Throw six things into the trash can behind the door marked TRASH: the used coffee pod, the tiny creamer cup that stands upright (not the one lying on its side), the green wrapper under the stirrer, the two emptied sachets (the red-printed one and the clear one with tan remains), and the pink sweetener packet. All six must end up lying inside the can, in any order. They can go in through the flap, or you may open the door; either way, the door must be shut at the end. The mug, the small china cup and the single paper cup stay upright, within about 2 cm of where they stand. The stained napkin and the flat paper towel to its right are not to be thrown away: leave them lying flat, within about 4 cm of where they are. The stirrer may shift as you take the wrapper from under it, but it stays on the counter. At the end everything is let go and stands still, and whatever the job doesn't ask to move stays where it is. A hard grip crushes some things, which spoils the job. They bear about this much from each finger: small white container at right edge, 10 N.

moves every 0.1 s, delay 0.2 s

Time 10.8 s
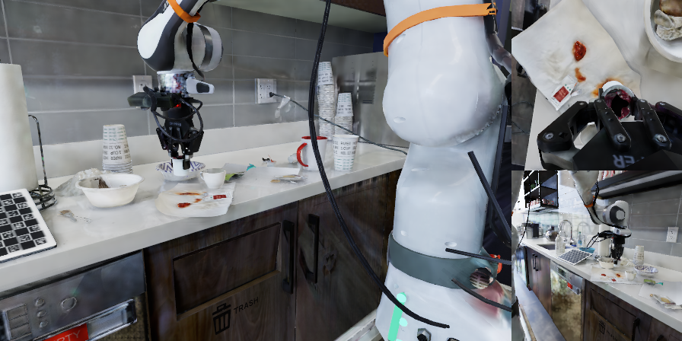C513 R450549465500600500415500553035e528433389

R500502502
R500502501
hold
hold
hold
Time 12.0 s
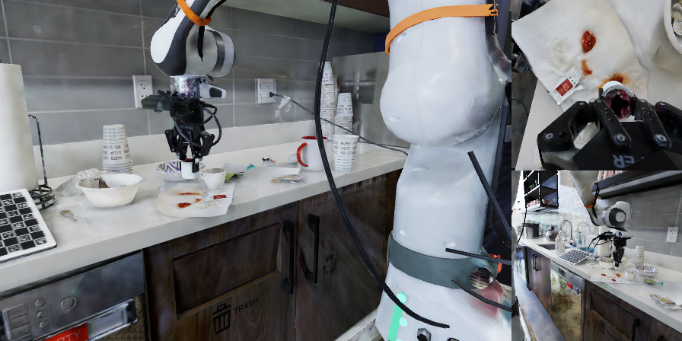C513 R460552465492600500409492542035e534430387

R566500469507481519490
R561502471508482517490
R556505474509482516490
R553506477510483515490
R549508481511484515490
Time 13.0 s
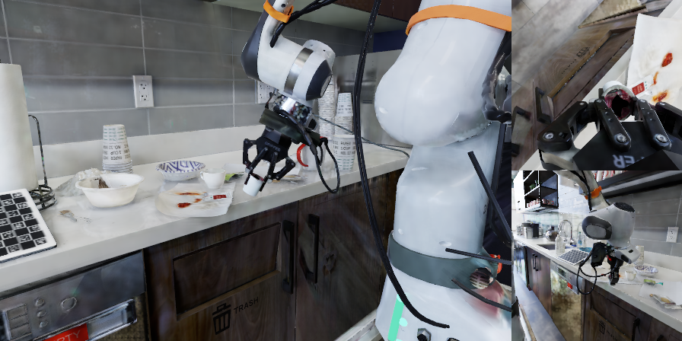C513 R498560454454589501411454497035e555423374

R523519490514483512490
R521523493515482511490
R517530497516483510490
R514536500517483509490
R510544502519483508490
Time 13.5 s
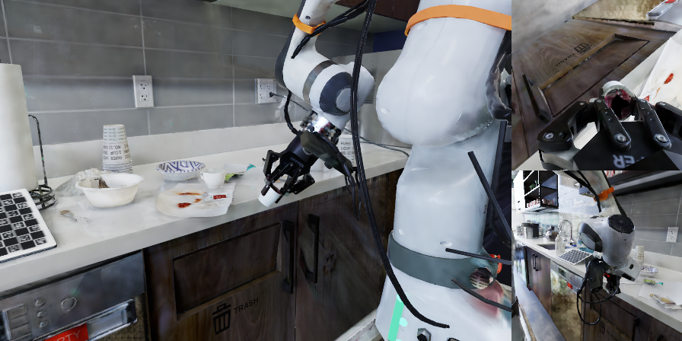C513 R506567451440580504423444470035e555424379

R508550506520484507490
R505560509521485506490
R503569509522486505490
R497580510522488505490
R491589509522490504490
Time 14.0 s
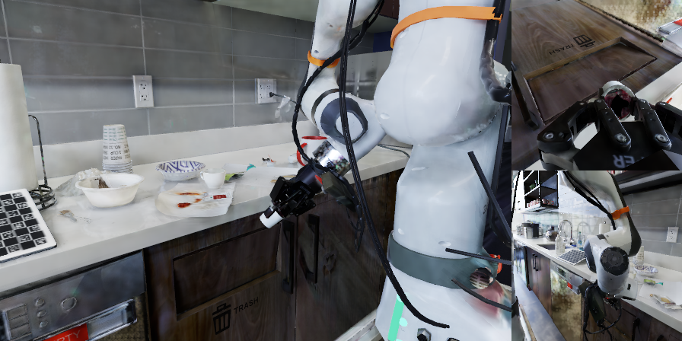C513 R506582450429570507439445443035e543432394

R479593512522494504490
R469594514521497504490
R458582522519502506490
R451570528516506507490
R453550534513510507490
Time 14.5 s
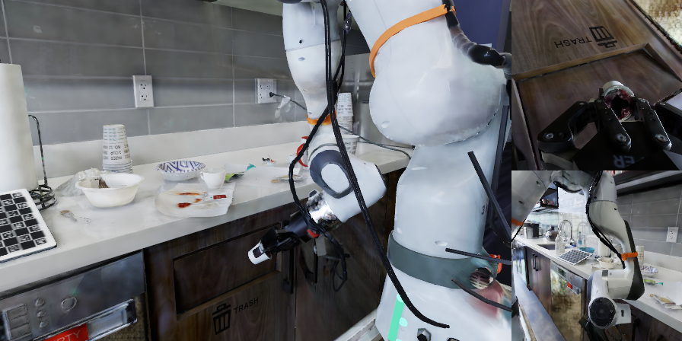C513 R495609454421559518449456426035e525454416

R458535536511512507490
R463521541510513508490
R466512544509514510490e490533509
R471506546509514511490e494529509
R474503544508514511490
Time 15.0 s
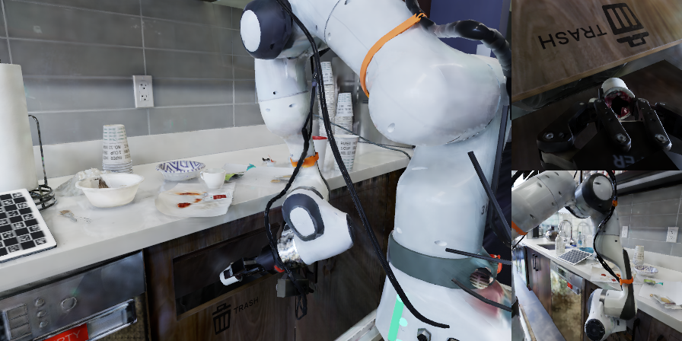C513 R476623464418547533446457427035e516474424

R479502539507512509490
R482499537506511509490
R489496530505509506490
R495494525504507504490
R499492520503506502490
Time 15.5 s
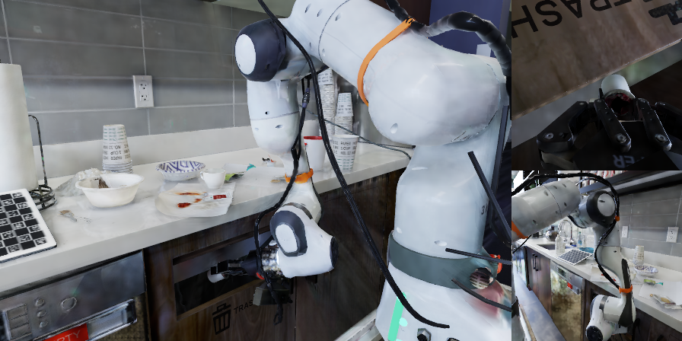C513 R468626473417535544444455430035e513483426

R500491517503506502490
R501490516503506502518
R501490515503506502518
R502491513502505501518
R502493509502503500511
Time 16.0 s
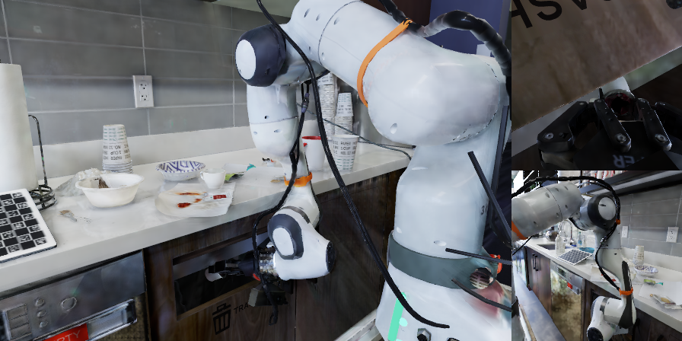C513 R467626476418533546443454432041e514485427

R501494503
R500495501
R500495500
R500496500
R501496499
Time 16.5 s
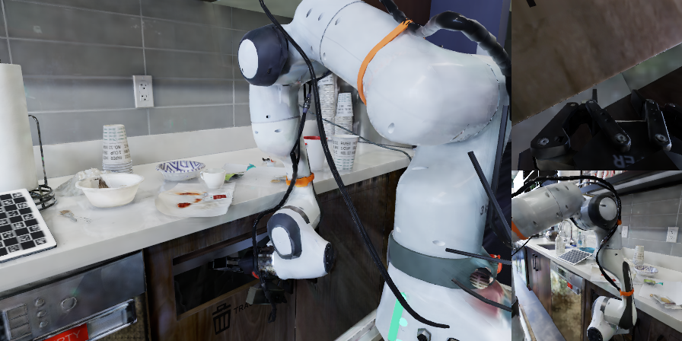C513 R467625478419532549441455432052e515485428

R501497498
R501498498
R501498498
R501499498
R500499498
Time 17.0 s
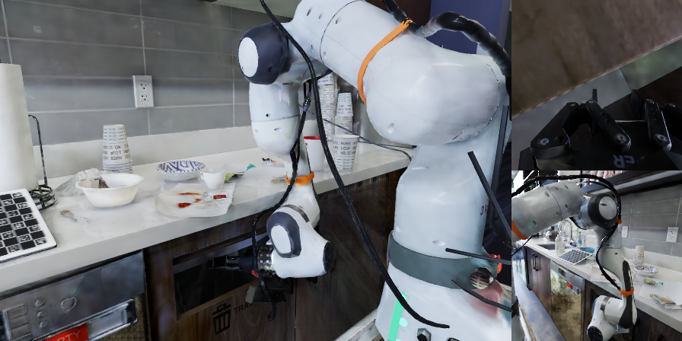C513 R468624478419532549441456433052e515484428

hold
hold
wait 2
R509505489499497492500
R520510479498494483500
R534508466496491475500
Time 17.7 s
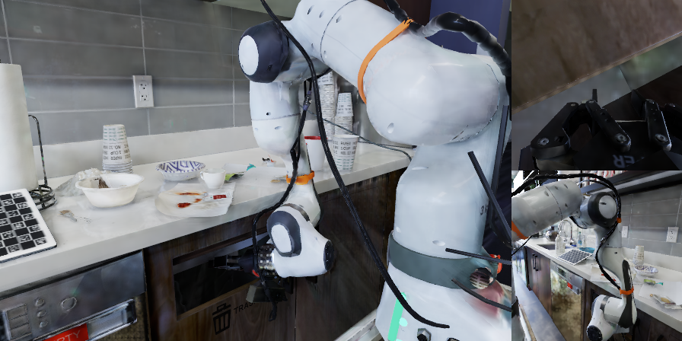C513 R468624478420534549440456433052e515481427

R544501458495488472500
R555483452494485473500
R562468448493484475500e499437461
R567453451492485480500e511431460
R569444453492486484500
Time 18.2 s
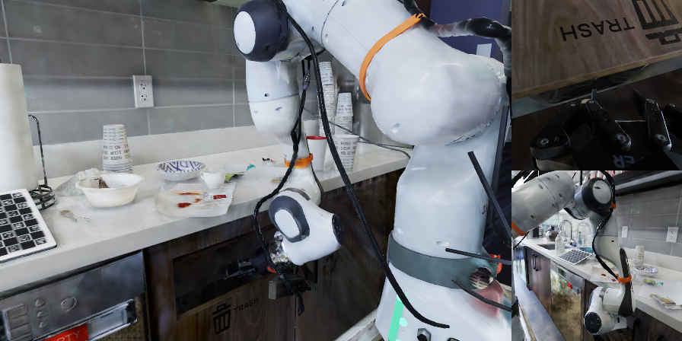C513 R483623465429559537438471427052e515468420

R570440462492487488500
R572440471493488490500
R571443489495488492500
R569445503497487492500
R564448520500484492493
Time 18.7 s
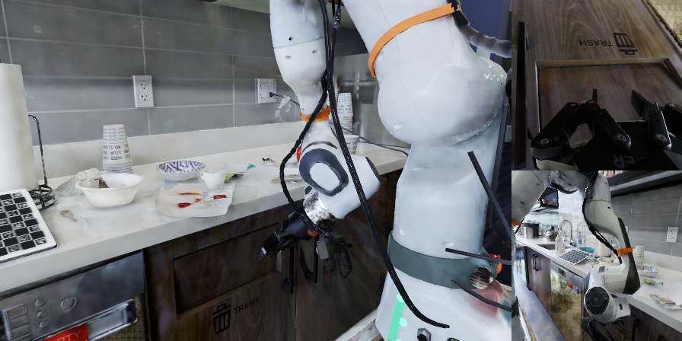C513 R507601455433571521448474419052e526446408

R560450531503482491493
R544446528506478487494
R529442523508474484500
R502441509509473481500
R481439499511474479500
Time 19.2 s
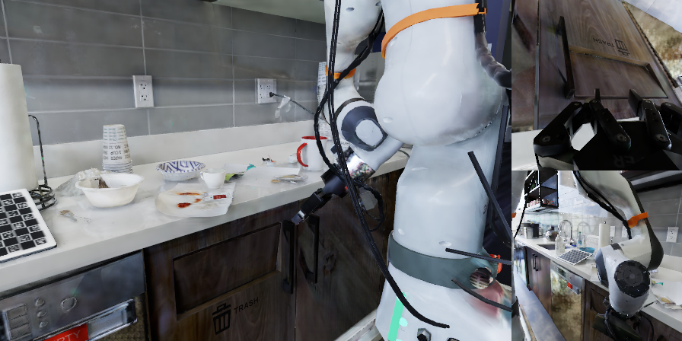C513 R524582461434575509465480408045e543432397

R461445493511477477500
R449451490511479477500
R441461492510482476500
R438470497510484475500
R435481502509485473500
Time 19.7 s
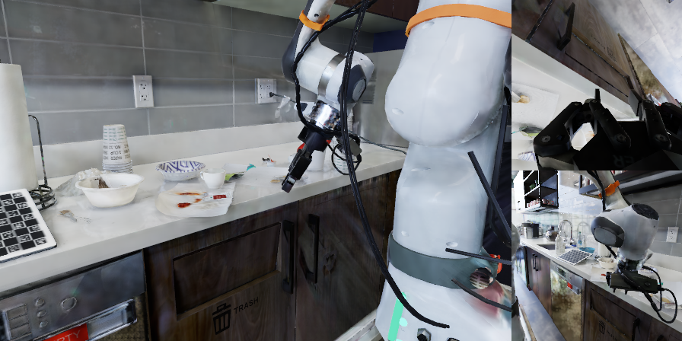C513 R510558459455589497498496400045e559423377

R431489507508486472500
R432499512506487472500
R435509514503488473500
R449525517501491477500
R461538519501494481500
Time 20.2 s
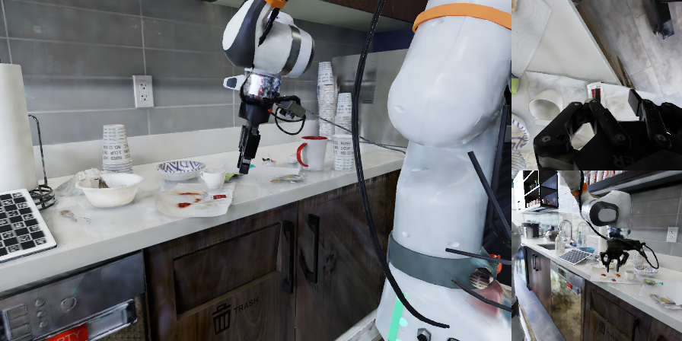C513 R486549454480598500517504401045e557423372

R477549519501496485500
R488554517500498489500
R494550516501499492500
R496544516501500494500
R495532514502500496500
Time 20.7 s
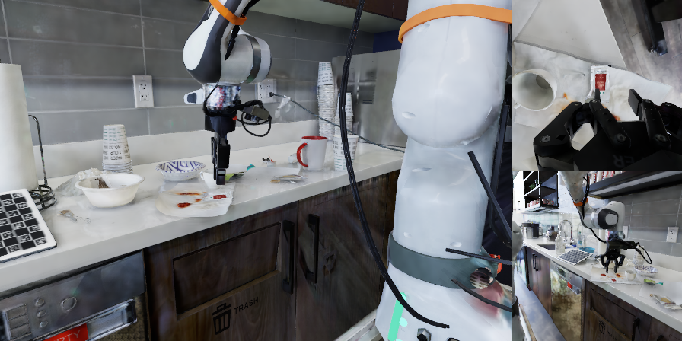C513 R475559455496600499524500403045e541426380

R494523512501500497500
R493516511501500497500
R493514511
R494514510
R494514509
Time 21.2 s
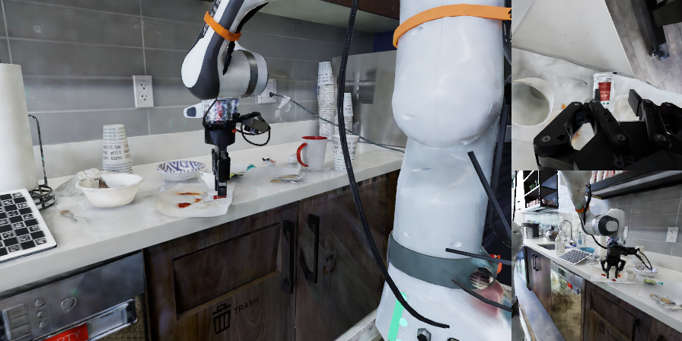C513 R475563456498600500524500403045e537428383

R496515508
R497513506
R499510504
R501506502
R502501501
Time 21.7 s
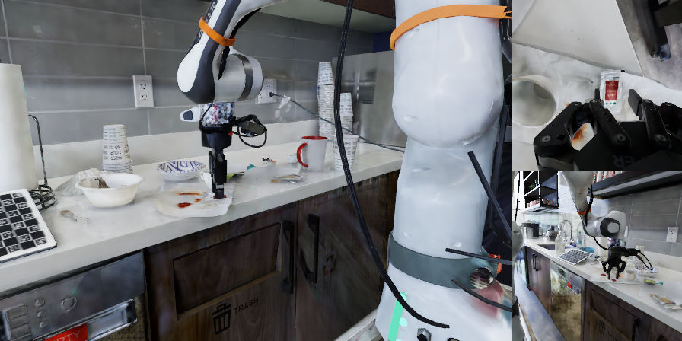C513 R473566458499600500524500403045e534429385

R503498500
R503496500
R503496499
R502497498
R502497498
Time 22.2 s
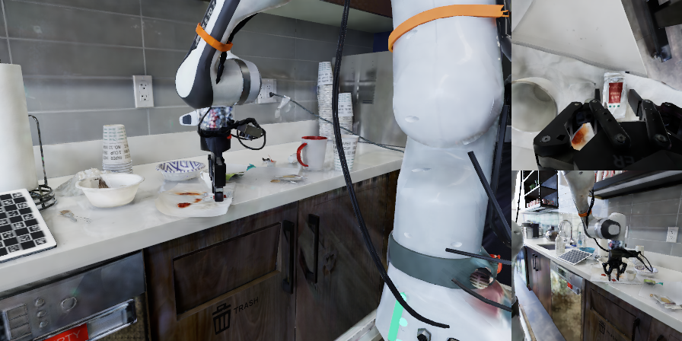C513 R473568459500600500524500403045e532430386

R501497497
R502497497
R502498497
R503500497
R503501497
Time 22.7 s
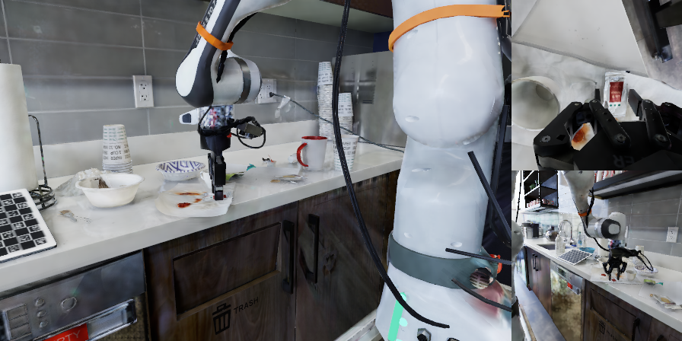C513 R473567459500600501524501403045e533430386

R502501498
hold
hold
hold
hold
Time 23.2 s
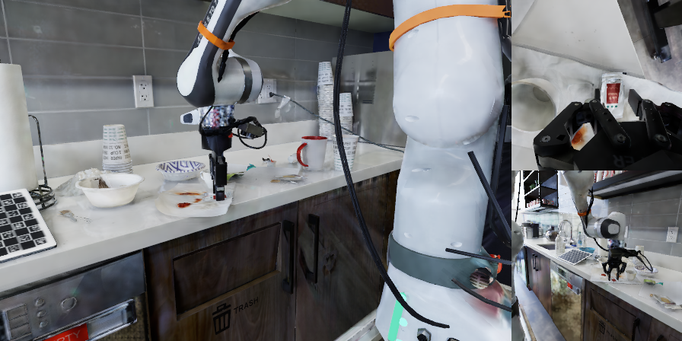C513 R474567458500600500524500403045e533430385

R499502501
R499505501
R499505501500500500460
R499505501500500500460
R498504502500500500460
R498504502501500501466
R498504502501500501468
R498504502500500500469
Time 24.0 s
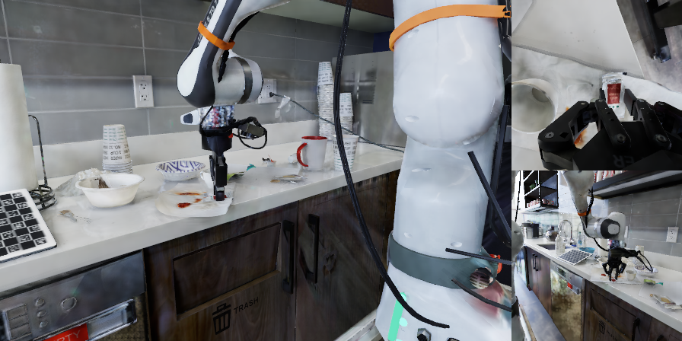C513 R474567458500600500524500403032e533430385

R499489501500500500469
R499474501
R499462501
R500451500
R501459498
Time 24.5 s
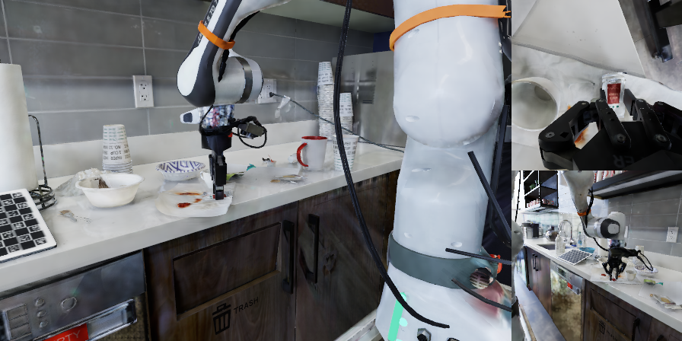C513 R473565459499600501524501403031e534429384

R502470497
R503483497
R504491497
R504494498
R504494498
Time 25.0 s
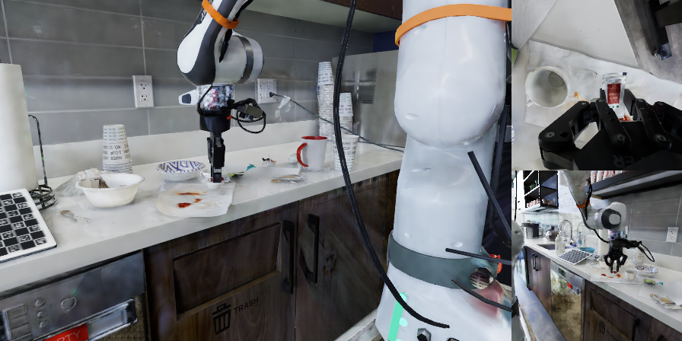C513 R473556459498600502524502403031e539427381

R503493499
R501493499
R500495500
R499497500
hold
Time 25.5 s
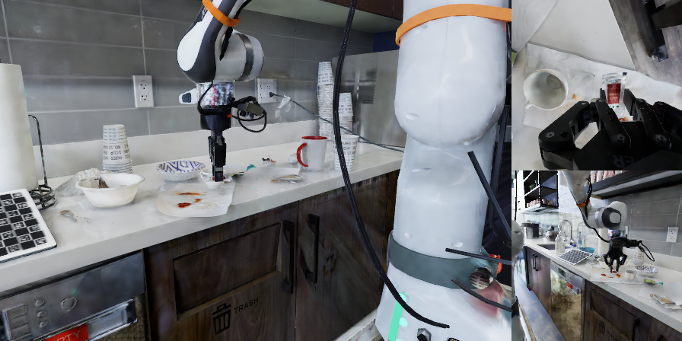C513 R474554458500600500524500403031e539427381

hold
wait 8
R517502495495505504490
R534502489491510507490
R555504482484517511490
R569503475480521515490
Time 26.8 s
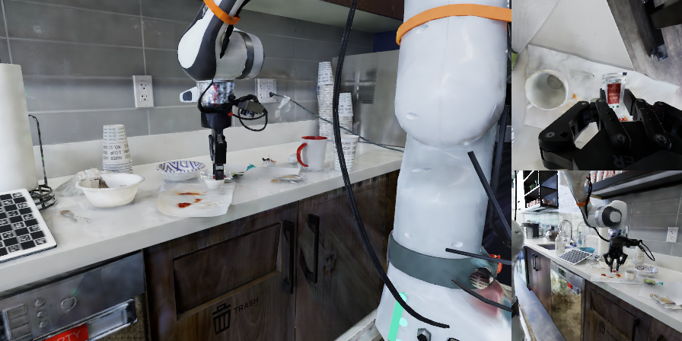C513 R476555458499600498520498402031e542426381

R572506472478524517490
R569509470477525518490
R553522472479527517490
R539534477480529515490
R519549484483531512490
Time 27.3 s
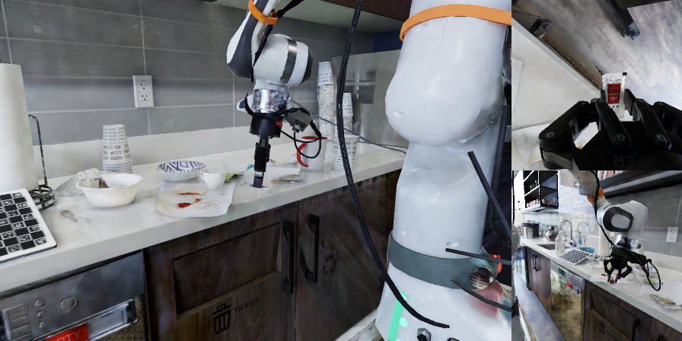C513 R503560451479594473490471405031e548425382

R506562492485532510490
R500571497488532508490
R502576500490532506490
R508577500492533506490
R513575500493533507490
